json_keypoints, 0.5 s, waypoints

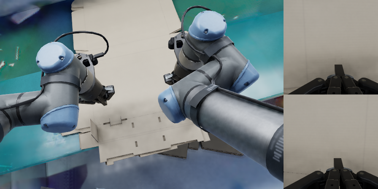R 467 -24 76, 3 17 -99, 36 -92 -15, 0. L 377 224 75, 13 -11 -99, 34 -93 15, 0. Camera 84 -15 752, 44 15 -89, 16 -98 -8
{"right": {"points": [463.1, -44.3, 194.6, 462.9, -15.0, 77.8, 470.1, -33.5, 74.9]}, "left": {"points": [361.7, 237.2, 193.2, 380.2, 214.8, 76.4, 373.5, 233.4, 73.4]}}

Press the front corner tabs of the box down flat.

{"right": {"points": [395.1, -107.5, 188.2, 394.5, -75.0, 72.2, 401.7, -93.4, 68.8]}, "left": {"points": [266.9, 237.5, 187.0, 286.9, 212.6, 70.9, 280.2, 231.3, 67.5]}}
